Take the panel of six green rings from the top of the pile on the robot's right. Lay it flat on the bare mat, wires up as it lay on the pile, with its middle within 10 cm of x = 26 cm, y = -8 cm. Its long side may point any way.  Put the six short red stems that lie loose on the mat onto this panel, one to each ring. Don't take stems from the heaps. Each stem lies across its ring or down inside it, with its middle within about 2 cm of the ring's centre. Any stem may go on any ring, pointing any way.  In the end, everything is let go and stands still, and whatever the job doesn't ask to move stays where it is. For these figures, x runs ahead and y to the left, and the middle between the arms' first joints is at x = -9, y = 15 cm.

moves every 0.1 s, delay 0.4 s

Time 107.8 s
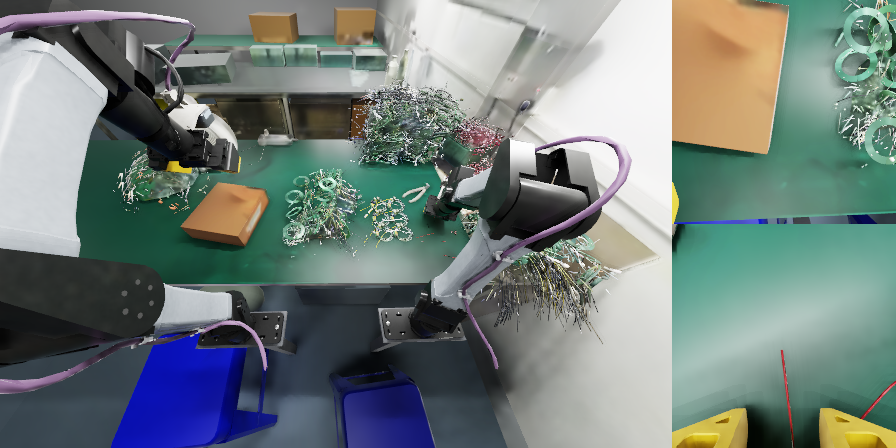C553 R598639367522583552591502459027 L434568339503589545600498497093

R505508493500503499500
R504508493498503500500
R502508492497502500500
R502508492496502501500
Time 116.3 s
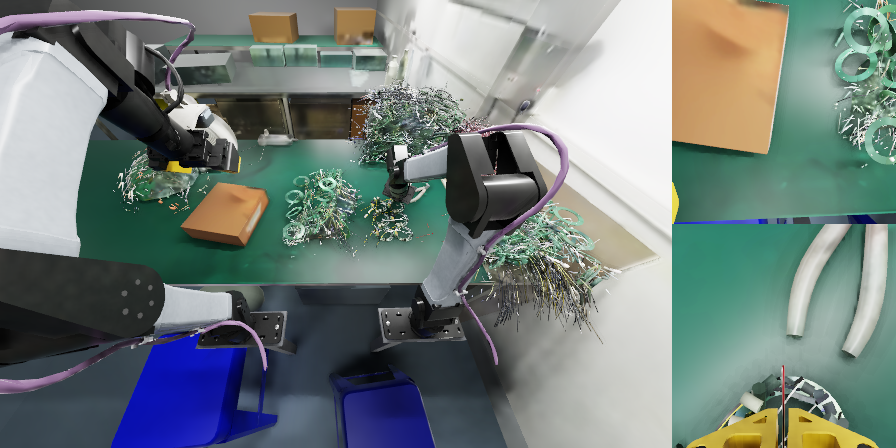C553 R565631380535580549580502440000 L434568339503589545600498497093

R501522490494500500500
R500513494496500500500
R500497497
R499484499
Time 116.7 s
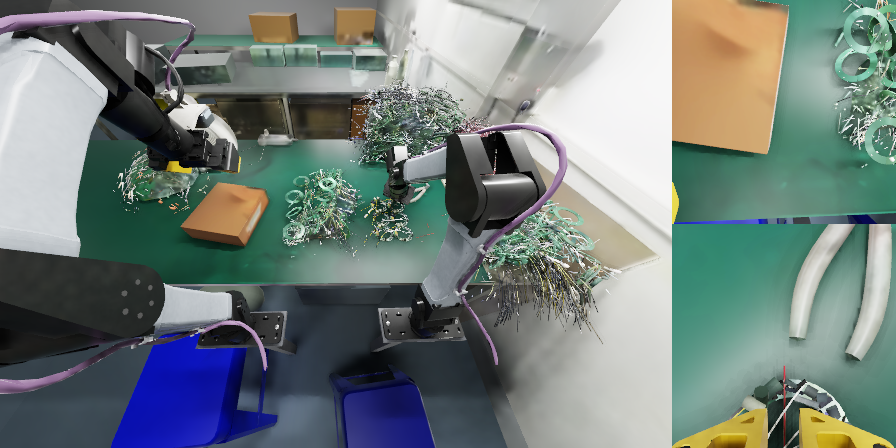C553 R565632380535580549580502440009 L434568339503589545600498497093

R499469499
R500455499
R504442497499498502500
R509434493497495505500
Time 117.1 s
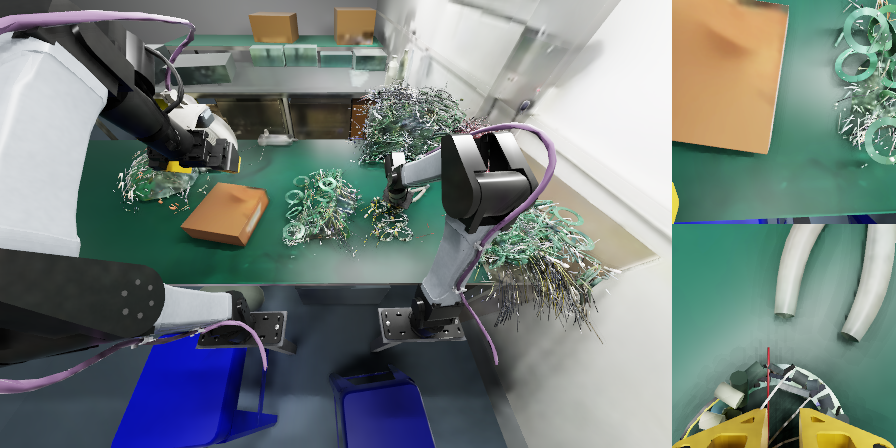C553 R565636378535582546580499440009 L434568339503589545600498497093

R517451483491491508517
R523472475485487510517
R524490467480483511509
R519496466478480512500
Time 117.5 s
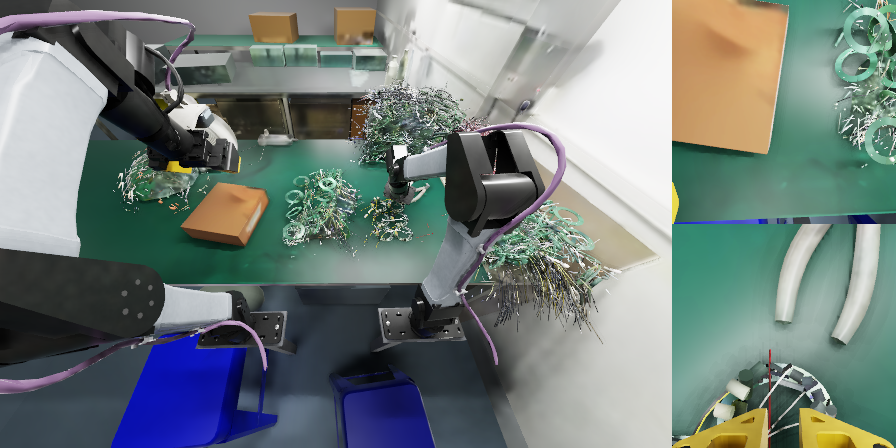C553 R565629378535583544580498440009 L434568339503589545600498497093

R516492469479479513500
R515491471480479513500
R515496469479479513500
R514503466476479513500
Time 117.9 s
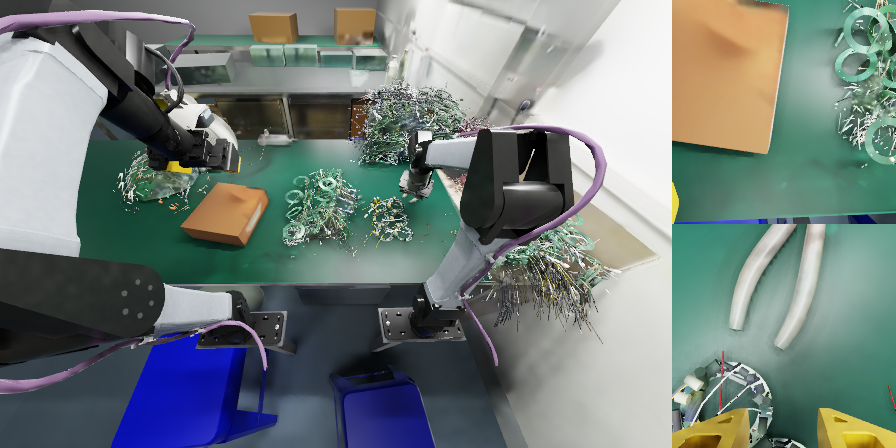C553 R575623373526590536584497446025 L434568339503589545600498497093

R513507464475479512500
R513507464475479512500
R507517469480483510500
R501524475485487509500
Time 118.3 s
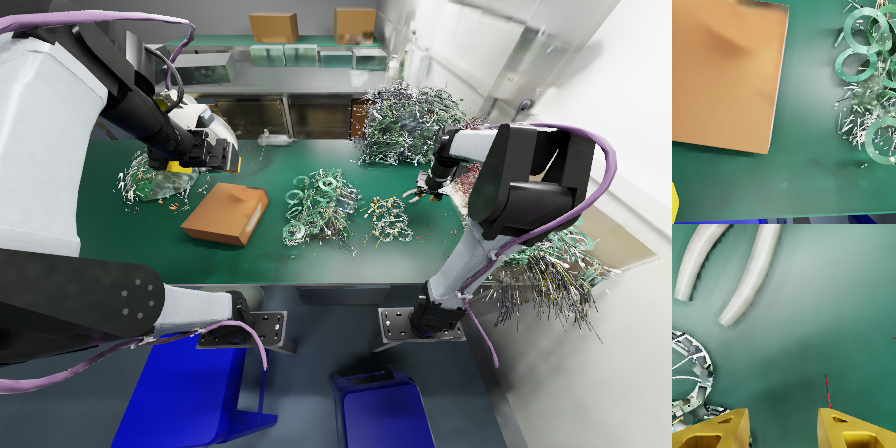C553 R584621367514596524591497459025 L434568339503589545600498497093

R495523480490491508500
R492523484493494508500
R494522489496496507500
R495518494498498506500
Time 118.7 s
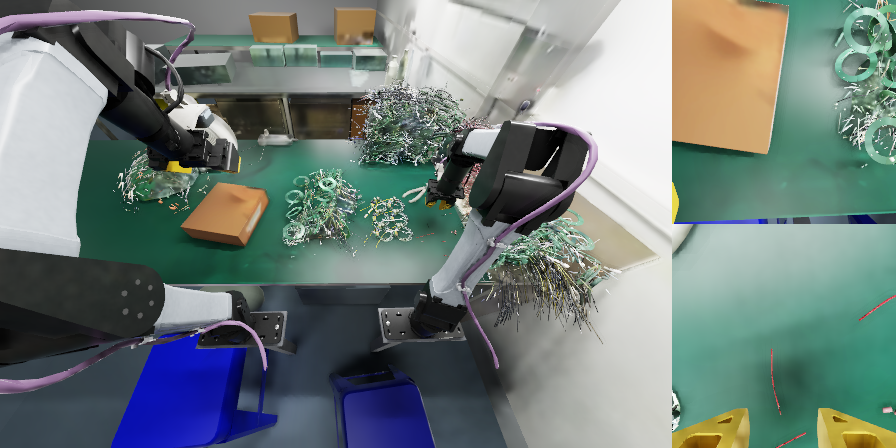C553 R591627361507600506596495473025 L434568339503589545600498497093

R496515496499499506500
R496512497500499505500
R496511496499499505500
R496511496499499506500
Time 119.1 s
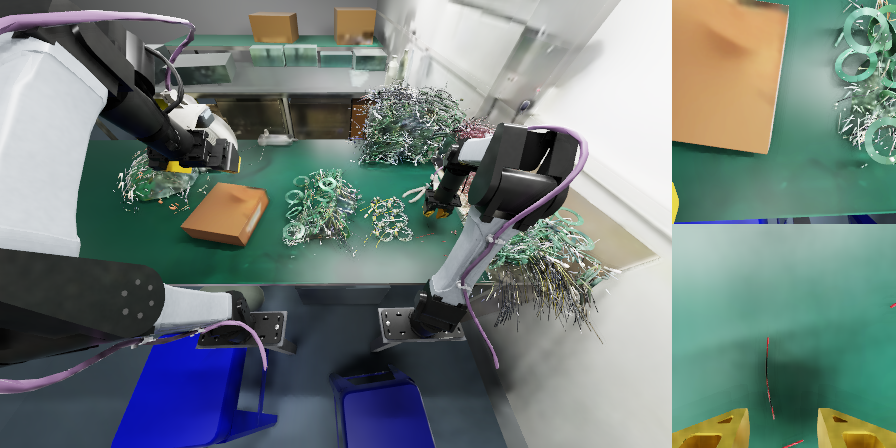C553 R590634357504600499598496479025 L434568339503589545600498497093

R496511496499499506500
R495510495499499506500
R495510494498499506500
R495510495499499505500
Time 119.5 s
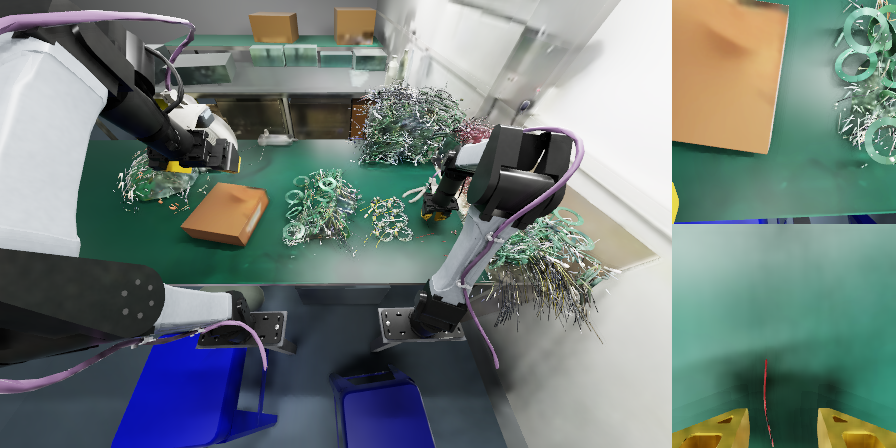C553 R591638357505600500598495479025 L434568339503589545600498497093

R495508495499499505500
R495508493498499506500
R495508493498499506500
R494508493498499506500
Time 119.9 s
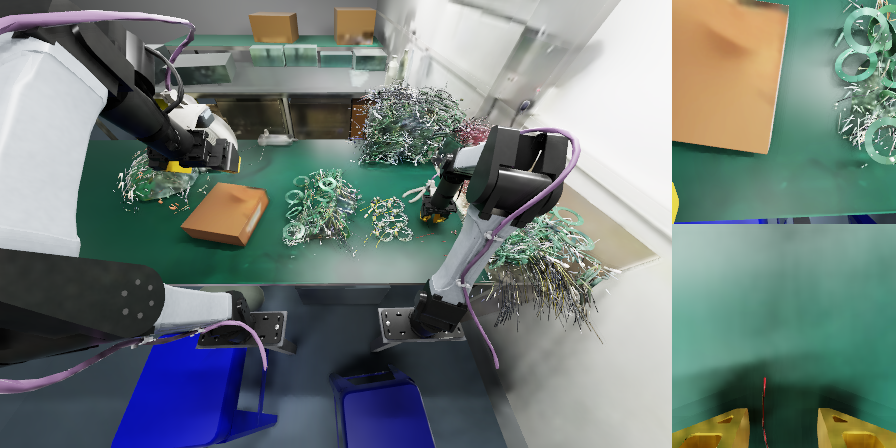C553 R591640357505600500598496479025 L434568339503589545600498497093

R495508493498500506500
R495508493498500506500
R495508493498500506500
R495508493498500506500
R495508493498500506500
R494508493498500506500
R494508493498499506500
R494508493497499505500
R495508493497499504500
R495508493497499504500
R495508493497499504495
R495508493497499504495
